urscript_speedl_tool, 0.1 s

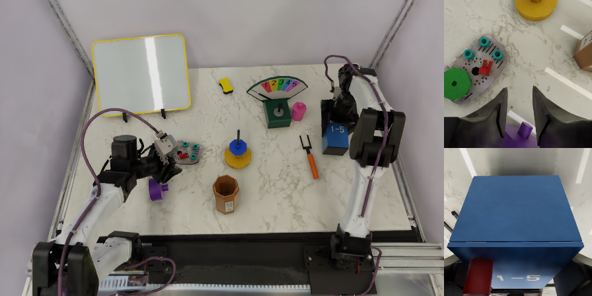R 368 920 580, -1 100 2, 99 1 -10, 70. L -168 844 421, 71 50 49, 56 1 -83, 29. Camera 963, -3 87 50, 100 3 0

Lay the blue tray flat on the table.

speedl(in_tool([-0.005, 0.001, 0.012, 0.00, 0.00, 0.00]), a=5) # right
rq_move(170) # right
speedl(in_tool([0.000, 0.000, 0.000, 0.00, 0.00, 0.00]), a=5) # left
rq_move(168) # left
